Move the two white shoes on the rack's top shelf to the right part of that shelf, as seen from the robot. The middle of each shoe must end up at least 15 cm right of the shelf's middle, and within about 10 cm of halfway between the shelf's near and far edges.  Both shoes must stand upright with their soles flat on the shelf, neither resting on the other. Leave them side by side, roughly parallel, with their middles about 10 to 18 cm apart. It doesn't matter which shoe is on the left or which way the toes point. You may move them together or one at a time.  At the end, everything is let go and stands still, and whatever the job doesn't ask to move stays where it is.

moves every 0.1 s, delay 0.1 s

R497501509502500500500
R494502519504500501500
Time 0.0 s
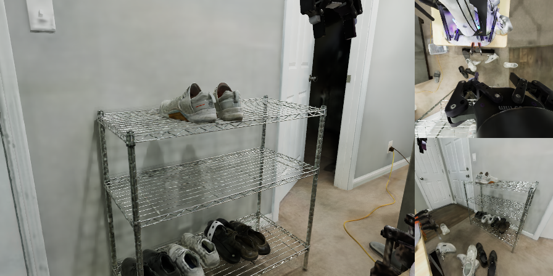C516 R562493395515597480414503449087e641416330

R488505540508501502489
R484506559512501502489
R480508576515502502483
R476508586516502502491
R473509591517503501483
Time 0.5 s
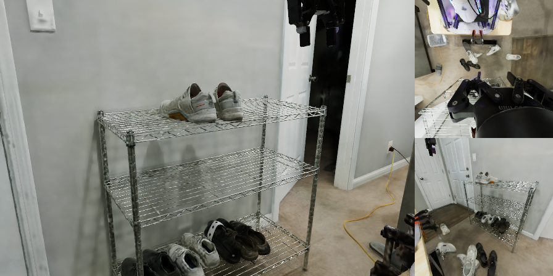C516 R557497413511599494413506451067e636415336

R471510593518503501491
R470511593518503502484
R469512592518503502491
R469513592518503502484
R469513592519503502491
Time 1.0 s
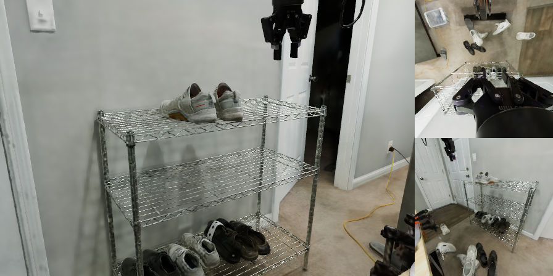C516 R549502442507599514412513455047e628415349

R468515591518503503494
R468516591518503503500
R468517592517503503500
R468518593517504503500
R468519594517504504500
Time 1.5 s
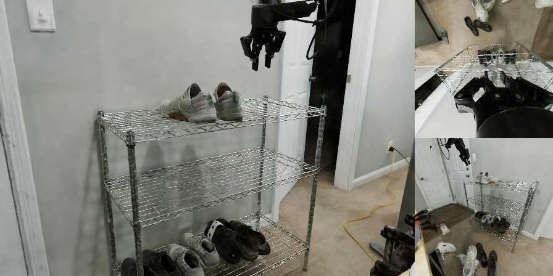C516 R539509473505593536410520461039e618419367

R468521595517503504500
R470521589517503504500
R471520584516503503500
R474514567513502502500
R477509552510502502500
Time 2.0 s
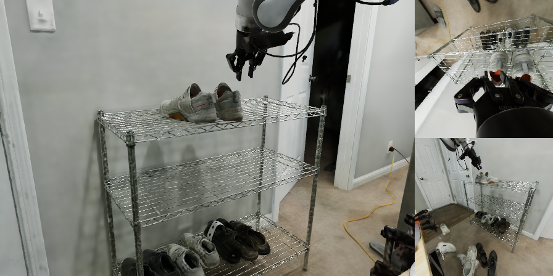C516 R531519505503584554408523468039e609430386

R483501535507501501500
R489495522506501501500
R493492514505501500500
R496492510504500500500
R497493508503500500500
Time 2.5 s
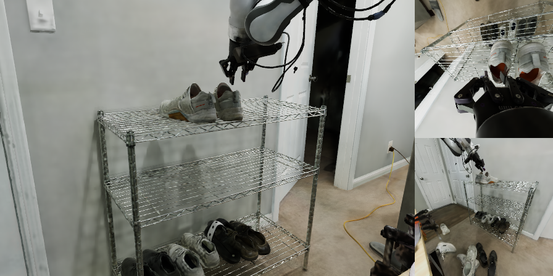C516 R527521512502582557408524470039e605436392

R498494508
R498496507
R498498505
R498500502
hold
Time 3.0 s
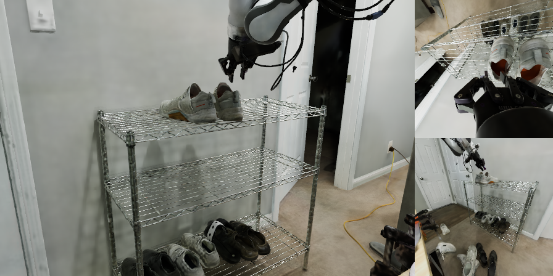C516 R527519514502581559408524470039e604437392

hold
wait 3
R501506506
R500513512501500501500
R499521520
R498528525501499501500
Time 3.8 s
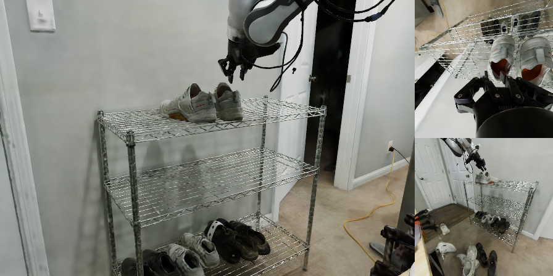C516 R527521516502580559408524470039e603438393

R498531527
R498530527
R498529526
R499528525
R500524522
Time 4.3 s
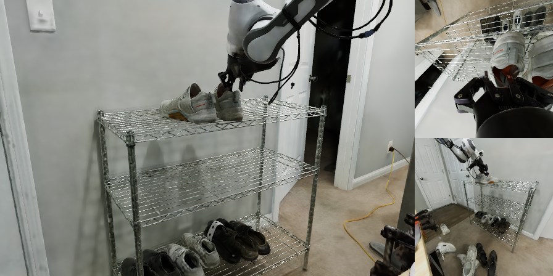C516 R527533524502580560408524470039e600446400

R501521519
R502517516
R502515514
R502510510
R501505508
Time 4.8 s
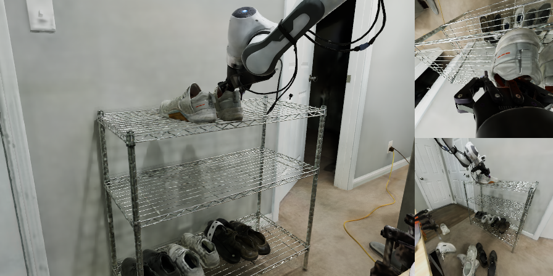C516 R527540528502580560407524471039e599452404

R501501505500499500460
R501499504500499500460
R502499503500499500463
R502499503500499500473
R502500502500499500482
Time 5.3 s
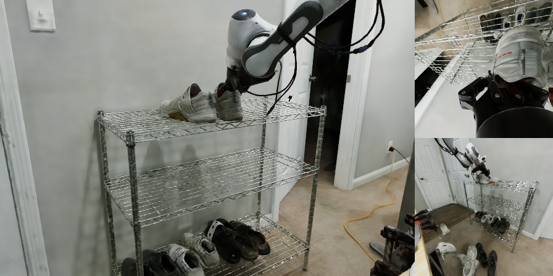C516 R527541530502580560408524471013e599453405

R501500501500499500486
R500501501500499500486
R500501500500499500487
hold
hold
hold
